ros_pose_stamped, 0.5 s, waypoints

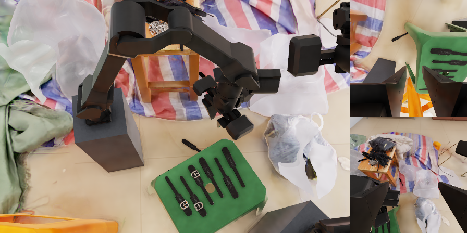R 277 -91 282, 59 48 -65, 63 -78 0, 86. L 159 32 -26, -20 0 -98, -42 -90 9, 27. Camera -145 -42 742, 31 21 -93, 53 -85 -2
right_pose: {position: {x: 0.2770, y: -0.0906, z: 0.2823}, orientation: {x: -0.855, y: -0.304, z: -0.395, w: 0.141}}
right_gripper: {position: 0.0860}
left_pose: {position: {x: 0.1592, y: 0.0317, z: -0.0264}, orientation: {x: 0.970, y: -0.219, z: -0.100, w: 0.022}}
left_gripper: {position: 0.0268}

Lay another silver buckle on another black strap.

right_pose: {position: {x: 0.2769, y: -0.0906, z: 0.2823}, orientation: {x: -0.856, y: -0.304, z: -0.395, w: 0.141}}
left_pose: {position: {x: 0.2900, y: 0.1535, z: 0.0216}, orientation: {x: 0.981, y: -0.184, z: -0.036, w: 0.056}}
left_gripper: {position: 0.0267}
